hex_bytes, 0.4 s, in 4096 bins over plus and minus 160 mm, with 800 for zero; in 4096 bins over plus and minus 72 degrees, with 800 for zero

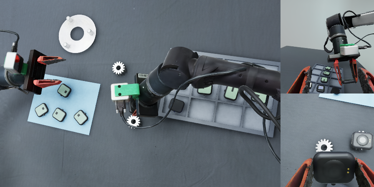R -162 717 84, -57 79 -21, -12 17 98, 43. L -340 618 162, 97 -24 -3, -6 -11 -99, 53. Camera 852, -21 97 15, 98 21 0

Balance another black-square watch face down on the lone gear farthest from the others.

7AC6E99246F8595894ADC8397FA7C57FD81A8956AB
